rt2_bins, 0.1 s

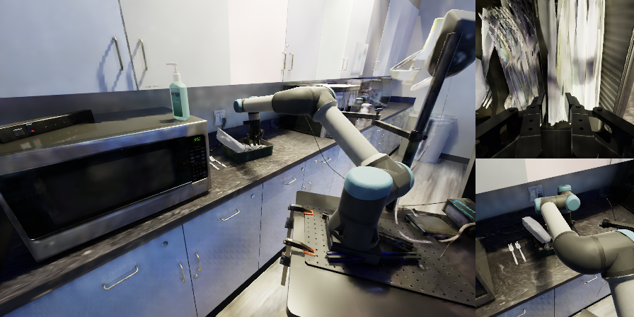R 630 474 76, -17 -18 -97, 72 -69 0, 25. Camera -595 225 519, 87 27 -41, 30 -95 0

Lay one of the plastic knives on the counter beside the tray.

0 128 128 128 128 128 128 179
